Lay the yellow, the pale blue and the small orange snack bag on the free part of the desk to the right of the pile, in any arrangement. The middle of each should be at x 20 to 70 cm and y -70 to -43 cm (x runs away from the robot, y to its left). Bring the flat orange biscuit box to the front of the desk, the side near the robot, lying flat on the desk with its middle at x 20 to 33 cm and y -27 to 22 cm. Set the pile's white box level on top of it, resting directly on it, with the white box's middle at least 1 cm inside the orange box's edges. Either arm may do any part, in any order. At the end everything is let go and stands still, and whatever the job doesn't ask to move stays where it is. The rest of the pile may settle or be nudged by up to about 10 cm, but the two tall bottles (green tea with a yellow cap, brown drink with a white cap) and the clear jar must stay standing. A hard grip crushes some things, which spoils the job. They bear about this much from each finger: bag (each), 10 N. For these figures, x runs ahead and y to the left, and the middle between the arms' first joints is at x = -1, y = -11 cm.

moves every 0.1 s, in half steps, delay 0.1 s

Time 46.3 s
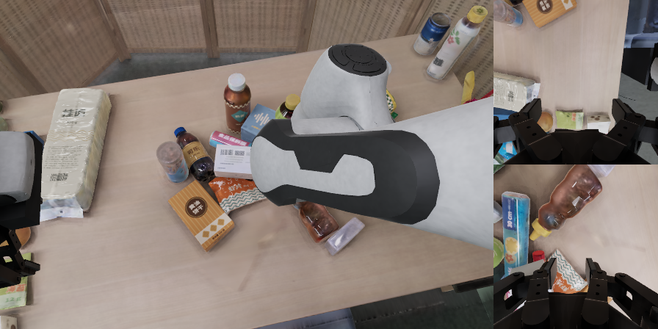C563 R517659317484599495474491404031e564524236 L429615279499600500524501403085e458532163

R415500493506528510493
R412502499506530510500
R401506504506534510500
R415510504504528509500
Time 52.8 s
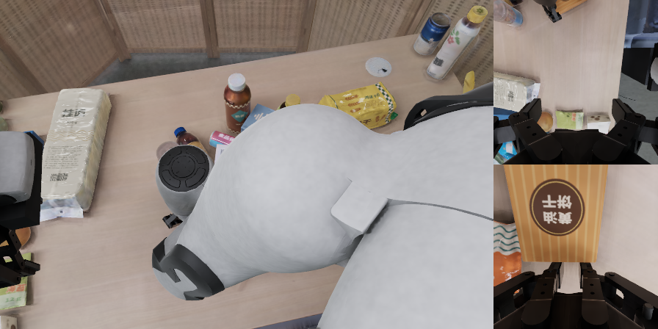C563 R470687311490598514424501435019e528541254 L429615279499600500524501403085e458532163

R540498449482498488500
R535498454484500490500
R532498458486500491500
R529498463487500493500
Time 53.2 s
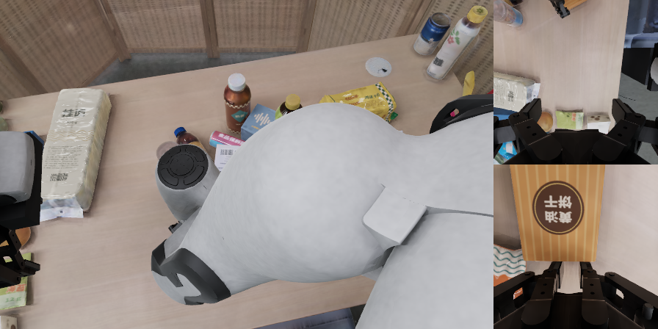C563 R475687306495600508424501435019e531539253 L429615279499600500524501403085e458532163

R523498470489498493500
R523498472491498494500
R522498474491500494500
R523498472491500494500
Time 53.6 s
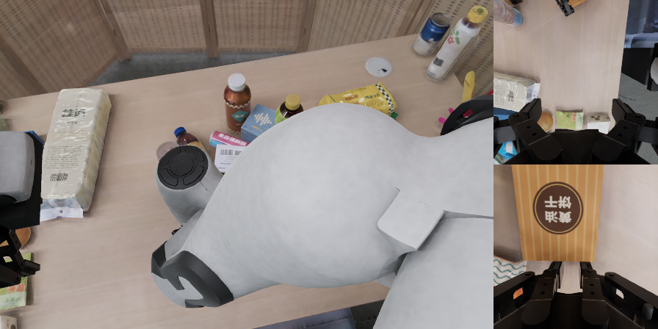C563 R477687303498600505424501435019e532538252 L429615279499600500524501403085e458532163

R522498474491500494500
R517498477493500496500
R515498481493500496500
R512498484494500499500
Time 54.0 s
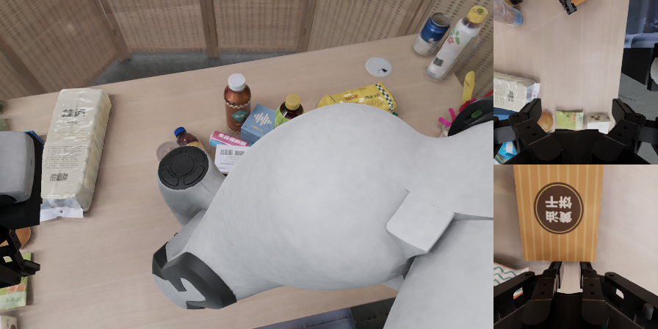C563 R478687301499600503424501435019e533537252 L429615279499600500524501403085e458532163

R511498486494500499500
R509498486
R509498488
R508498490
